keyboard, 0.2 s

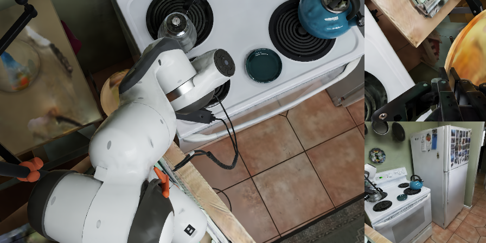R -74 1081 284, -50 87 -2, -87 -50 5, 9. Camera 1229, 0 98 19, 100 0 0

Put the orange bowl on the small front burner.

> d27 f3 w3 e3 x8
